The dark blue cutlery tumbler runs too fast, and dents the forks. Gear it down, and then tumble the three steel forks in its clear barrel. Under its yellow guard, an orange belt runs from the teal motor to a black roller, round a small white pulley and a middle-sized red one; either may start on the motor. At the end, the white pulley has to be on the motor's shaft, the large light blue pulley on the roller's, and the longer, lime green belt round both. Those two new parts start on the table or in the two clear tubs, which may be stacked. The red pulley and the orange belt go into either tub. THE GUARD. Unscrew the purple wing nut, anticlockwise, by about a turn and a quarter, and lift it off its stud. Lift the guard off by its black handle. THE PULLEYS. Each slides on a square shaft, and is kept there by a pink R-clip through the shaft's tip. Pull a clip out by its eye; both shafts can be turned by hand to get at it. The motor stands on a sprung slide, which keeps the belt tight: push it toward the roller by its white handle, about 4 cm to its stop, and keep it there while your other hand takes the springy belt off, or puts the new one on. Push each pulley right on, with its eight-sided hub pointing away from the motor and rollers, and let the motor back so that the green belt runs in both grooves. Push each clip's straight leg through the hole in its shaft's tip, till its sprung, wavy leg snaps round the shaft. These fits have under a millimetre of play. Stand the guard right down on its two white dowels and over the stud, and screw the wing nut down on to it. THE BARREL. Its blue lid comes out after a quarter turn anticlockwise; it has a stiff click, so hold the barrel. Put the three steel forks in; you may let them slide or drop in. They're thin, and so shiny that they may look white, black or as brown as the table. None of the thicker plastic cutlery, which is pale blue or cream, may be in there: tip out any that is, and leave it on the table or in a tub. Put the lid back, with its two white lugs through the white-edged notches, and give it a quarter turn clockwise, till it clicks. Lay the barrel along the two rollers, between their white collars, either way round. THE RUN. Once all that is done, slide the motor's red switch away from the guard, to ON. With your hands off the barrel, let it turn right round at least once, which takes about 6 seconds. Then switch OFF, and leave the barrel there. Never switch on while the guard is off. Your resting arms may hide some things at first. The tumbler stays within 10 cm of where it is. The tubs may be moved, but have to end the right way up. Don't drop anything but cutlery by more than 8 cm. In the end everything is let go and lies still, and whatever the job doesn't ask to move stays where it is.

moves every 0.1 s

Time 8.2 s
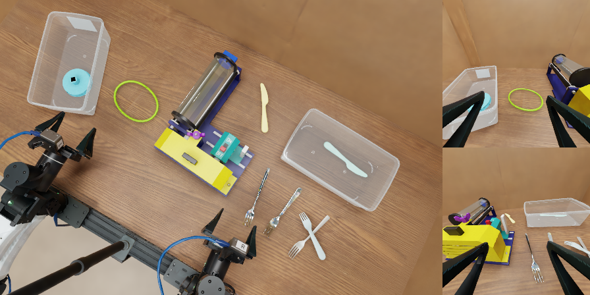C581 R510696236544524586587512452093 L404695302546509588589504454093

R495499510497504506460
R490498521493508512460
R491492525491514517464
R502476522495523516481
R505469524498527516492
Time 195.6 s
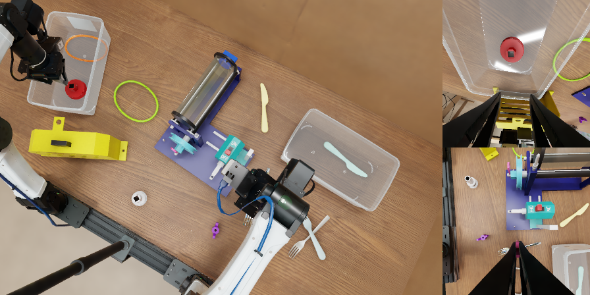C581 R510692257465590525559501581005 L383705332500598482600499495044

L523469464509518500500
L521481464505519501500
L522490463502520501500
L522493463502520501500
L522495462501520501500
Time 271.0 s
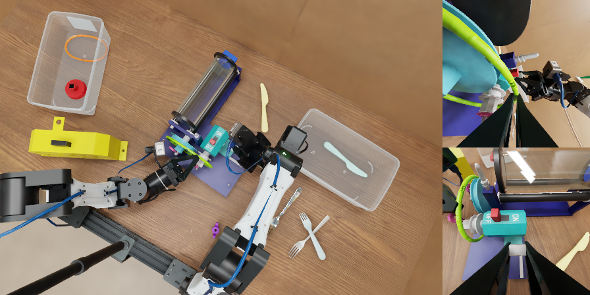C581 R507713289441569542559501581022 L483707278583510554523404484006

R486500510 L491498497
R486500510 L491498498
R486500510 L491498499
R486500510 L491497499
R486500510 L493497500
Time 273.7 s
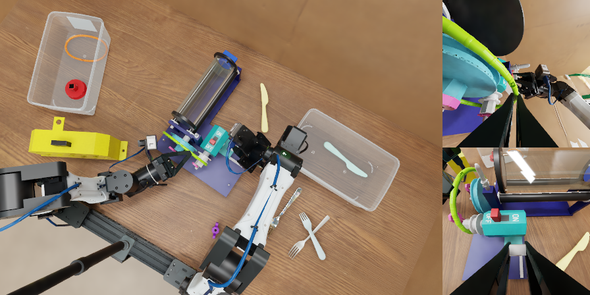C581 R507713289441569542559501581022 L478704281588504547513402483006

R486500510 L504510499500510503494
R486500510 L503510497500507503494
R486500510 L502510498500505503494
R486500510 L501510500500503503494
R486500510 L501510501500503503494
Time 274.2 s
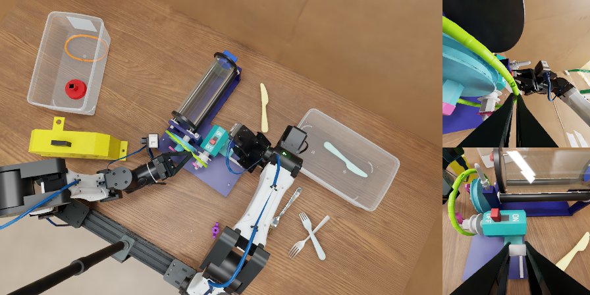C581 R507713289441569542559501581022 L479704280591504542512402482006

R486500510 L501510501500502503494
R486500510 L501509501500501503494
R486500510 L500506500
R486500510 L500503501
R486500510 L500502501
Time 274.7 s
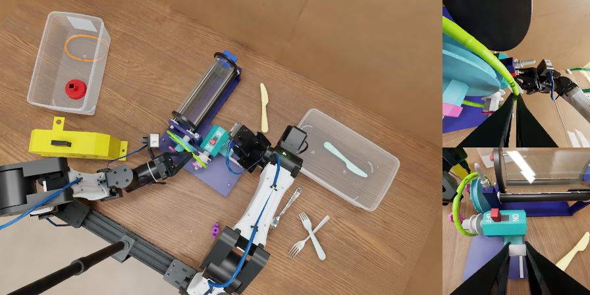C581 R507713289441569542559501581022 L479706280591506540514402483006

R486500510 L500502501
R486500510
R486500510
R486500510
R486500510
R486500510 L502500499
R486500510 L505499497501499499494
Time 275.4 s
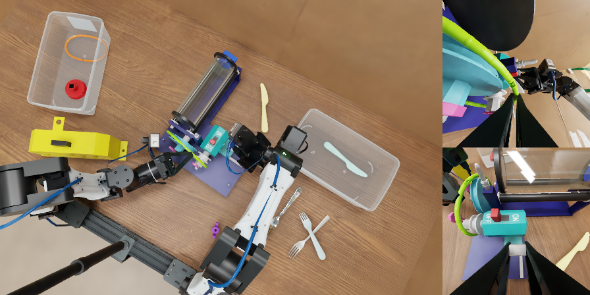C581 R507713289441569542559501581022 L479707280591507540515403482006

R486500510 L507499497502498499494
R487500510 L508496498503497498494
R486500510 L510491499503495496494
R486500510 L511489499502493496494
R486500510 L510489500501492496494
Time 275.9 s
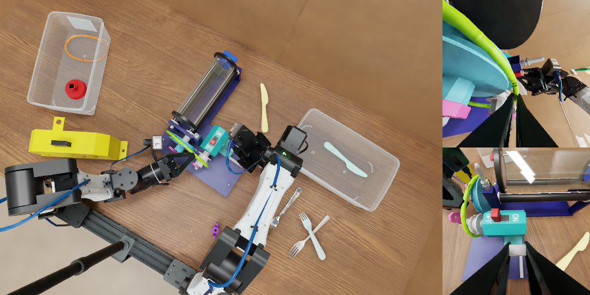C581 R507713289441569542559501581022 L481709280590507544517403481006

R486500510 L509489502501491496494
R486500510 L509491502500492497494
R486500510 L509492500500493498494
R486500510 L507491499500495497494
R486500510 L506491499500496497494
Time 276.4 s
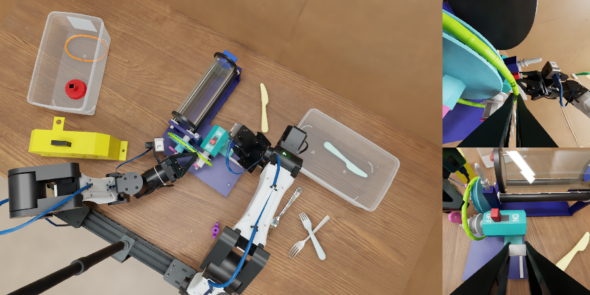C581 R507713289441569542559501581022 L483708280586507550518403481006

R486500510 L505492499500497497494
R486500510 L505492498500498497494
R486500510 L506492497500499497494
R486500510 L506492497500499497494
R486500510 L504494498
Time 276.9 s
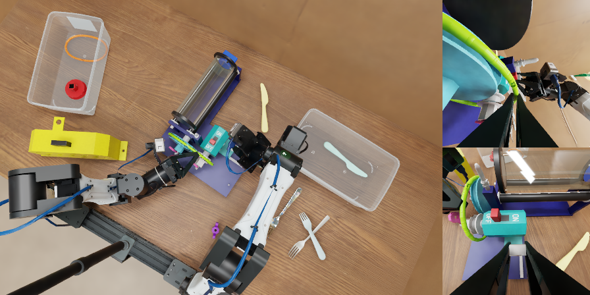C581 R507713289441569542559501581022 L483707280586505552517403481006

R486500510 L502497499
R486500510 L501498500
R487500510
R487500510
R486500510
R486500510
R491500507
R496500504
R500500502
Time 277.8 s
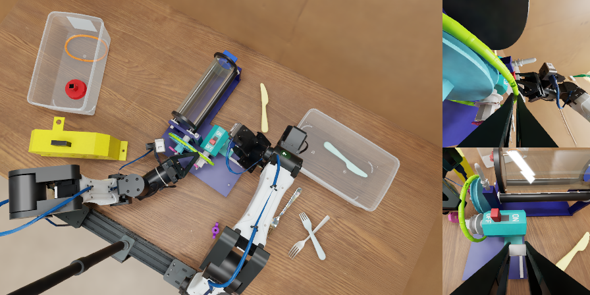C581 R507713289441569542559501581022 L484706280585504552516403481006

R503500500
R505500499
R505500500
R504500501
R503500502
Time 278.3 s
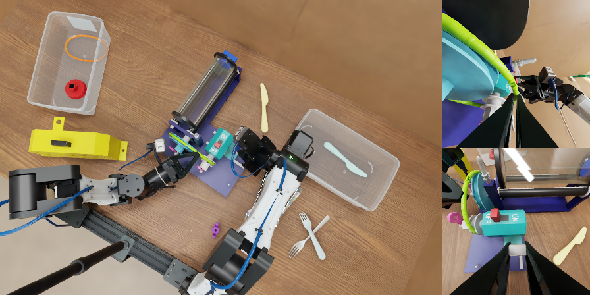C581 R511713286442569543560501580022 L484706280585504552516403482006

R502500502
R502500502501499503490
R500500504501499503490
R498500505501498503490
R496500506501498503490
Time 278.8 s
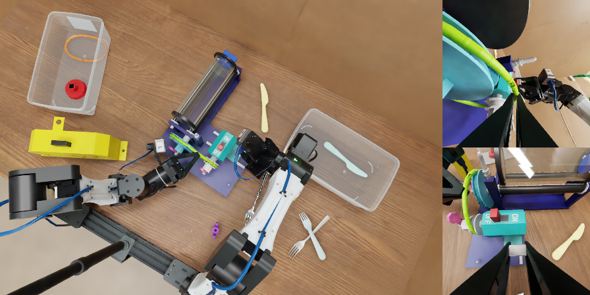C581 R513713285442569543560501580022 L484706280585504552516403482006

R496500507501498503490
R495500507501498503490
R495499507501498503490
R495500507501498503490
R495500507501498503490
R495500507501498503490 L500500501500500500514
R495500507501498503490 L500500501500500500512
R495500507501498503490 L500500501500500500509
R495500507501498503490
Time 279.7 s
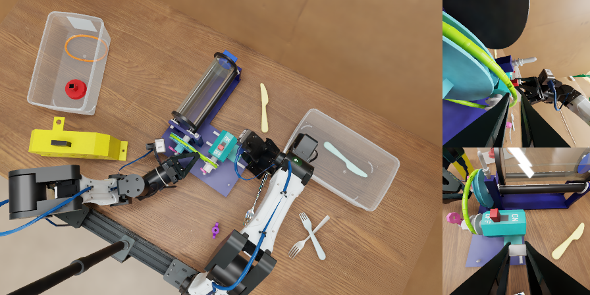C581 R513713285442569543560501580022 L484706280585504552516403482018

R494500507501498503490
R494500507501498503490
R494500507501498503490 L496500495
R494500507501498503490 L492500489
R494500507501498503490 L488500485
R494500508501498503490 L484501481
R498500505501498503490 L482497482500499500512
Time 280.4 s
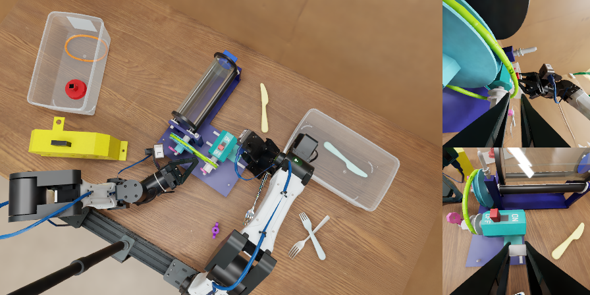C581 R513713284442569543560501580022 L482707275586505550517403482021

R501500502501498503490 L481491484500498499512
R500500503501498503490 L484489489501498498506
R500500503501498503490 L485488492
R500500503501498503490 L485491493
R500500502501498503490 L486491492
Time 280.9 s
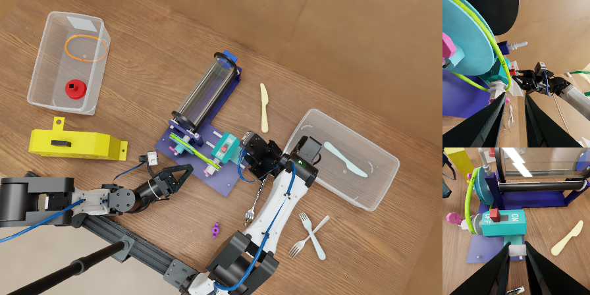C581 R515713283443569543561500580022 L479704270586503551515403481029

R500500502501498503490 L487492492
R499500503501498503490 L488496494
R500500502501498503490 L489498497
R502500500501498503490 L490499499
R504500499501498503490 L491500499
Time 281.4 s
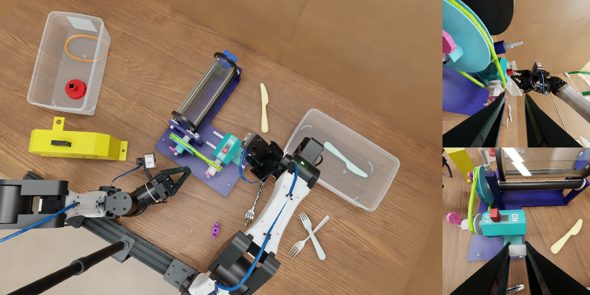C581 R516713282442569543560501580022 L478703269586503551515403481029

R502500500501498503490 L491500499
R500500501501498503490 L494499499
R500500501501498503490 L497499499
R500500501501498503490
R500500501501498503523
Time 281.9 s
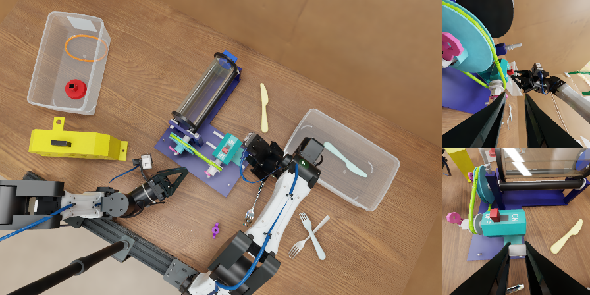C581 R516713282442569543560501580024 L476702269585503552515403481029

R500500501501498503523
R501500501502498503518
R504502505
R503504503
R501504502
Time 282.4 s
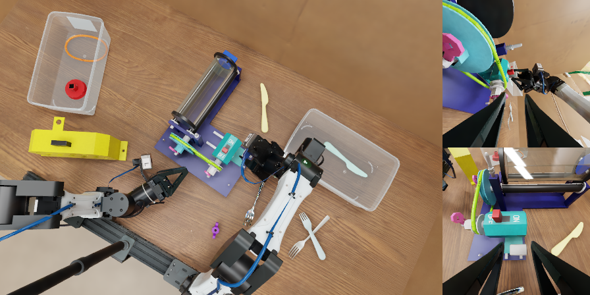C581 R516713282439567543558501581044 L476702269585503552516403481029

R501502501
hold
hold
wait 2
R503493498 L497490503500500502510
R506485496 L495480505501500504510
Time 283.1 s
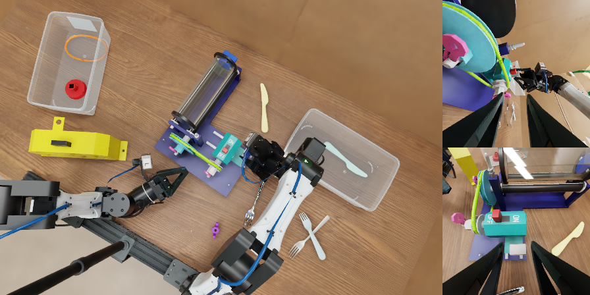C581 R516712282439567542559502581044 L475703269585507552520404480037

R509479495 L487476511505501507505
R510477495 L482483514508502512500
R514478492 L477495518511503517500
R519479491501499499500 L478496517512504518500
R515488494 L479496516512505519500
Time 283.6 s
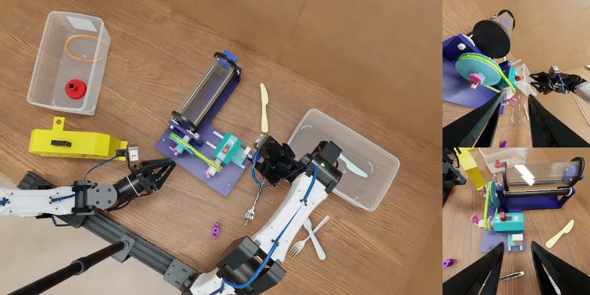C581 R522702279439566543560504580044 L466698274582521553541414471039

R509497498 L479496515512506519500
R500502499 L480495515513506519500
R498502499 L480495515513506519500
R498501499 L482493516513506519500
R498501499 L484488517513506518500
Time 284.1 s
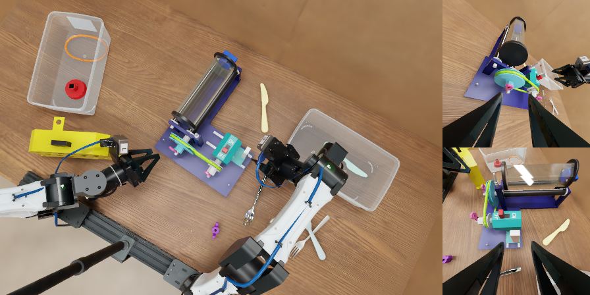C581 R523702278439566543559502581044 L453702281575540553564437457039

R498501499 L486483517513507517500
L487479518514507516500
L486479518514507516500
L486481519514507517500
L485481519513507517500
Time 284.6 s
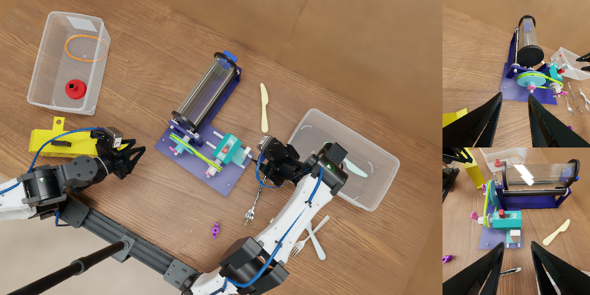C581 R523702278439566543559502581044 L443701287564553555576465445039

L484481519513507518500
L483481517512509518500
L481481517511510518500
L480481515509512518500
L480481513507513518500
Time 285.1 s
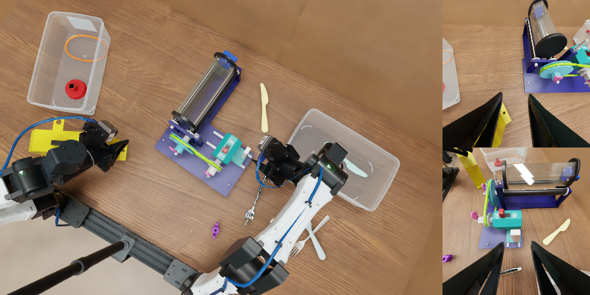C581 R523702278439567543559502581044 L430701292551566556577495436039

L481481510505515518500
L481481509504516517500
L481481508502517516500
L481482507501517516500
L481482506500518516500
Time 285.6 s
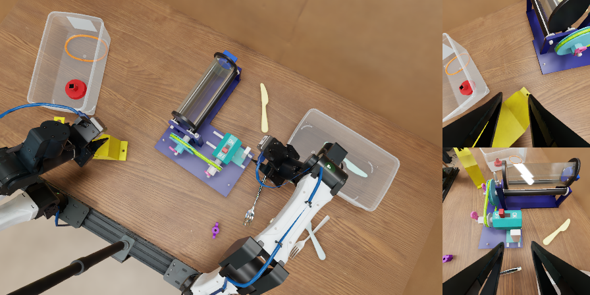C581 R523702278439567543559502581044 L417699293537580548564515425039

L481484506499519516500
L480485506498520515500
L479487504497522514500
L479487502496524510500
L479487501494525508500
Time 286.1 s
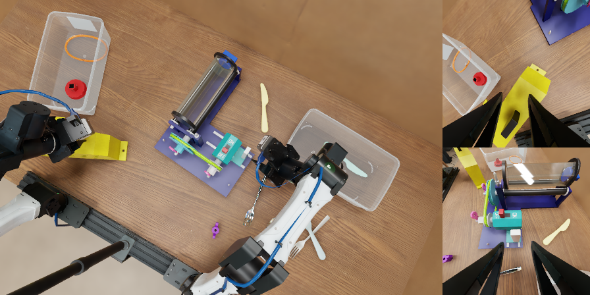C581 R523702278439567543559502581044 L403698292524592532542520411039

L480487499493527505500
L482487499492528502500
L484488498491528499500
L486488499492527498500
L494489503496522496500
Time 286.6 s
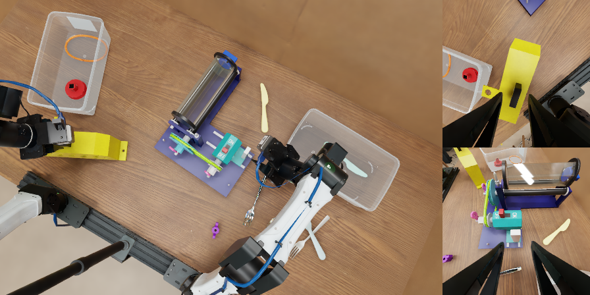C581 R523702278439567543559502581044 L391696288522597507515504401039

L495491505498519495500
L494494504497516496500
L493495504497514496500
L495495506498511496500
L499497508500506496500
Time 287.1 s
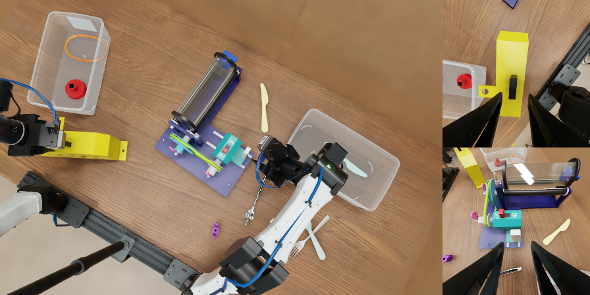C581 R523702278439567543559502581044 L386696286522597496496497400039

L503500509502503496500
L504502508502500496500
L504505507500499496500
L503508504499499496500
L503507503499498496500
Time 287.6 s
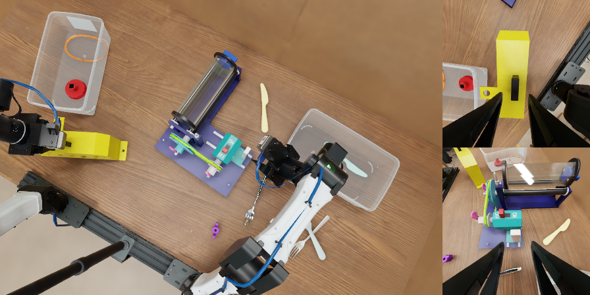C581 R523702278439567543559502581044 L386697287522597497493498400039

L503504503499498496500
L503501504499498496500
L504501504500498496500
L504501504499497496500
L504501504499497496500
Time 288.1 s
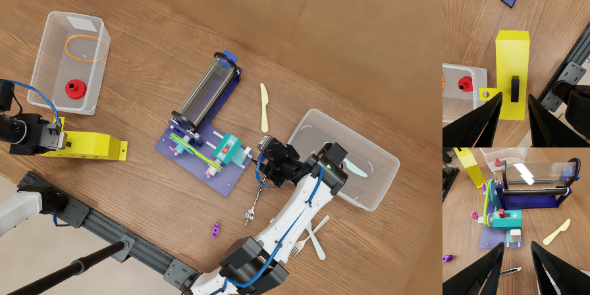C581 R523702278439567543559502581044 L387698287523597497493499400039

L503500503499498497500
L502501502499498498500
L501501502
hold
hold
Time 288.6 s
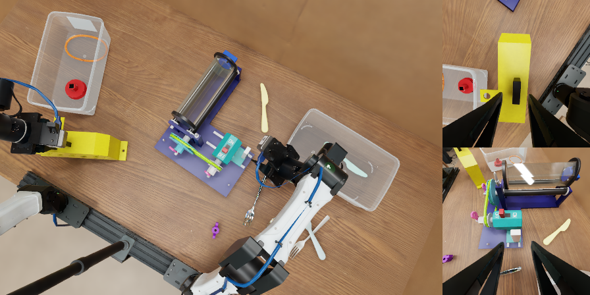C581 R523702278439567543559502581044 L387698288526597497494498400039

hold
hold
hold
L500507500501500500500
L501512500502500500500
L501514497
